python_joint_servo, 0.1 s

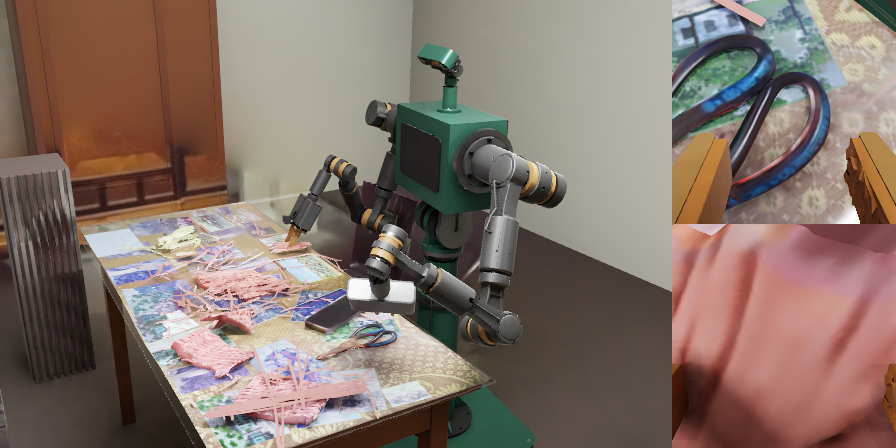R joints 108 -90 50 124 -6 -112 -136, 379 -296 28, 52 6 -85, -7 -99 -11, 47. L joints -114 -63 97 -107 -90 121 70, 351 378 100, -35 -63 -70, -87 49 0, 27. Camera 942 1679 832, -32 -88 -34, -94 34 0
right.servo_j([1.889, -1.571, 0.878, 2.164, -0.103, -1.950, -2.380])
right.gripper.move(0.047)
left.servo_j([-1.990, -1.105, 1.699, -1.871, -1.569, 2.119, 1.215])
left.gripper.move(0.027)

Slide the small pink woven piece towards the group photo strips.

right.servo_j([1.865, -1.545, 0.872, 2.208, -0.058, -1.945, -2.435])
right.gripper.move(0.045)
